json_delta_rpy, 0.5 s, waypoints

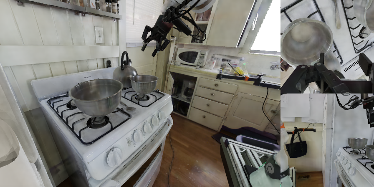R 584 -180 276, 45 11 -89, 62 67 40, 62. Camera 401 392 331, 32 -84 -43, -93 -37 4

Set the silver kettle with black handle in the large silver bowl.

{"arm": {"position": {"x": 153.6, "y": -143.4, "z": 21.7}, "rotation": {"roll": 19.9, "pitch": -9.9, "yaw": -31.7}, "grip": 0.63}}
